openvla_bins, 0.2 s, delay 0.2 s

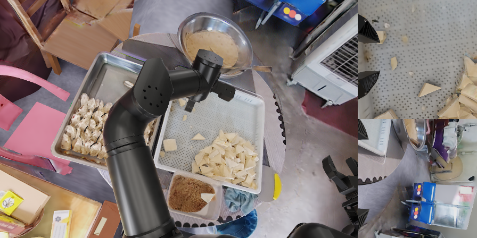R 574 130 826, -5 -78 62, 96 12 24, 94. L 46 -60 937, -18 40 90, -33 84 -44, 46. Camera 913, 26 -37 -89

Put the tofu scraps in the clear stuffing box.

128 128 128 128 128 128 255 123 118 138 127 128 129 128
